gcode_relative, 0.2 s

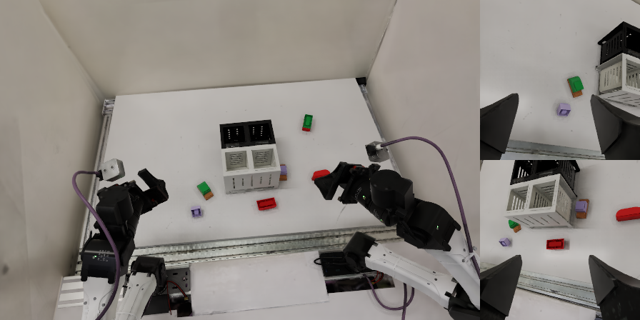R 158 -209 275, 86 32 -40, 12 -89 -44, 77. L 199 283 252, 91 1 -41, 16 -92 34, 86. Camera -184 49 966, 53 -3 -85, -10 -100 -2

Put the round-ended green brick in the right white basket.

T1 G91 G1 X8.0 Y14.9 Z-5.2 A-1.5 B0.0 C0.3 S68.3
